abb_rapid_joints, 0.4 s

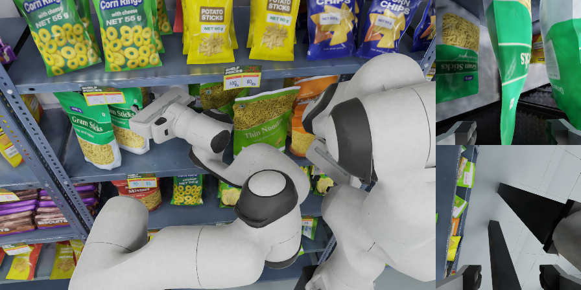R joints 135 23 -140 -166 33 119 85, 251 -283 66, -33 31 -89, -92 -31 23, 51. L joints 78 -77 -101 -128 -145 209 -79, 469 240 251, 66 75 0, -75 66 2, 58. Camera -290 96 865, 67 -7 -74, -10 -99 0
T_ROB_R: MoveAbsJ [134.6,23.2,-140.1,-165.9,32.8,118.8,84.9], vmax, fine, tool0;
T_ROB_R: g_MoveTo 51.0;
T_ROB_L: MoveAbsJ [77.9,-77.2,-100.8,-128.2,-145.1,208.7,-79.0], vmax, fine, tool0;
T_ROB_L: g_MoveTo 58.4;

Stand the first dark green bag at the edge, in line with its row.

T_ROB_R: g_MoveTo 53.9;
T_ROB_L: MoveAbsJ [66.3,-81.8,-100.9,-141.1,-146.1,201.1,-80.7], vmax, fine, tool0;
T_ROB_L: g_MoveTo 76.2;
